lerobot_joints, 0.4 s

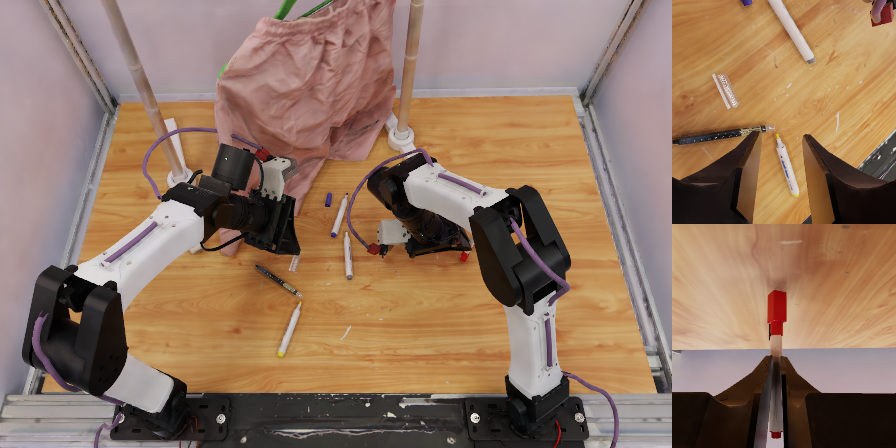R joints 32 117 84 -71 23 -55, 307 -224 67, 1 -46 -89, 100 0 1, 8. L joints -22 86 60 -32 27 -3, 284 102 126, 26 -60 -76, -52 -75 41, 33. Camera -171 -9 979, 50 3 -86, 0 -100 -3
{"right_j1.pos": 31.8, "right_j2.pos": 117.4, "right_j3.pos": 83.9, "right_j4.pos": -71.2, "right_j5.pos": 23.5, "right_j6.pos": -54.8, "right_grip.pos": 9, "left_j1.pos": -22.2, "left_j2.pos": 86.5, "left_j3.pos": 60.4, "left_j4.pos": -31.6, "left_j5.pos": 26.8, "left_j6.pos": -3.2, "left_grip.pos": 38}

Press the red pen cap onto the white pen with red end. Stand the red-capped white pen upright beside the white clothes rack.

{"right_j1.pos": 31.8, "right_j2.pos": 117.6, "right_j3.pos": 84.1, "right_j4.pos": -71.6, "right_j5.pos": 23.2, "right_j6.pos": -54.6, "right_grip.pos": 0, "left_j1.pos": -22.2, "left_j2.pos": 86.5, "left_j3.pos": 60.5, "left_j4.pos": -31.6, "left_j5.pos": 26.8, "left_j6.pos": -3.2, "left_grip.pos": 39}
